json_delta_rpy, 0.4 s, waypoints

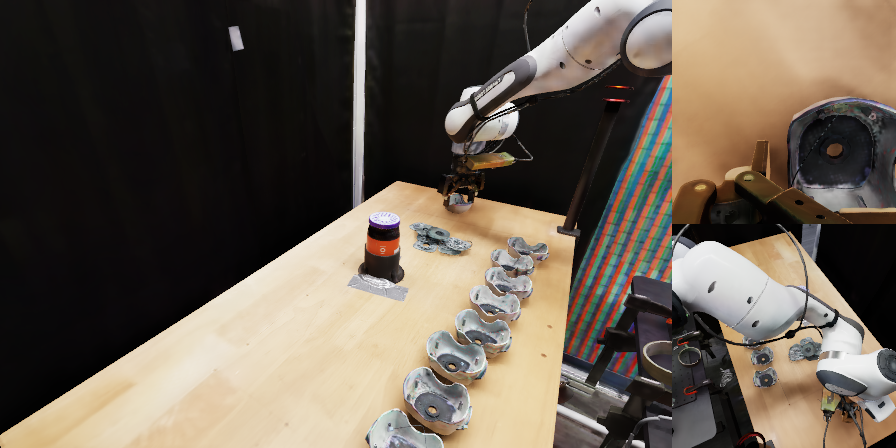R 649 -330 21, -2 2 -100, 52 86 0, 88. Camera 338 646 442, 57 -68 -46, -77 -64 0

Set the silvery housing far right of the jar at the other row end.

{"arm": {"position": {"x": 6.1, "y": -3.3, "z": -4.1}, "rotation": {"roll": -0.8, "pitch": -1.2, "yaw": 0.4}}}
